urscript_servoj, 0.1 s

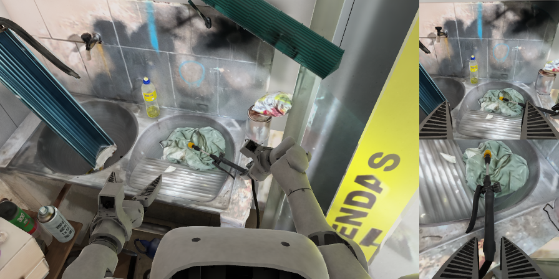R joints -30 3 -10 -68 -54 -33 56, 616 -76 43, 39 31 -87, 81 -56 16, 37. L joints 108 0 -5 -157 -2 31 -4, 406 244 313, 92 -2 -38, -3 -100 -1, 119. Camera -43 14 1036, 63 4 -78, 4 -100 -2
servoj([-0.5284, 0.0504, -0.1759, -1.1859, -0.9371, -0.5772, 0.9726]) # right
rq_move(177) # right
servoj([1.8904, -0.0008, -0.0883, -2.7353, -0.0388, 0.5415, -0.0619]) # left
rq_move(2) # left

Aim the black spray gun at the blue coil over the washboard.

servoj([-0.5343, 0.0513, -0.1798, -1.1947, -0.9413, -0.5798, 0.9673]) # right
rq_move(255) # right
